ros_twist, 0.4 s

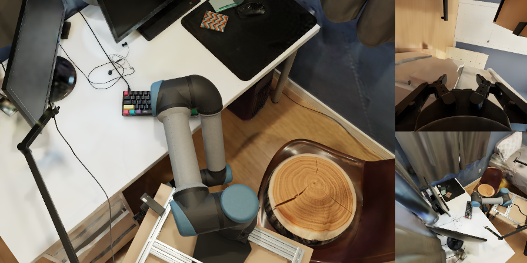R 370 102 -243, 48 87 -14, -12 22 97, 78. Camera -20 354 1603, 16 -35 -92, -91 -41 0

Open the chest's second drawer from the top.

twist: {linear: {x: 0.011, y: 0.010, z: 0.003}, angular: {x: -0.01, y: -0.01, z: -0.02}}
gripper: {position: 0.078}
